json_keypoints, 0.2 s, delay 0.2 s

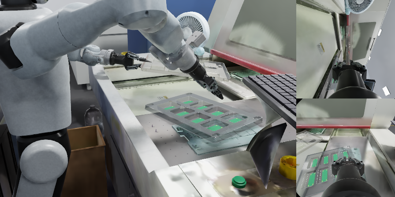R 601 -156 190, 70 1 -72, 2 -100 0, 12. L 502 312 200, 85 -52 -10, 9 -4 100, 20. Camera 67 -944 555, 30 88 -37, 95 -33 -1
{"right": {"points": [517.1, -157.9, 275.9, 600.5, -140.4, 190.0, 601.3, -171.9, 190.1]}, "left": {"points": [399.9, 374.2, 212.0, 503.5, 311.0, 220.2, 499.9, 312.7, 180.1]}}

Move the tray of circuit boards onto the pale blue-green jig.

{"right": {"points": [499.6, -129.0, 256.1, 579.3, -99.7, 168.9, 583.9, -139.8, 169.0]}, "left": {"points": [389.9, 367.0, 216.2, 501.4, 321.9, 209.8, 498.7, 322.7, 189.9]}}
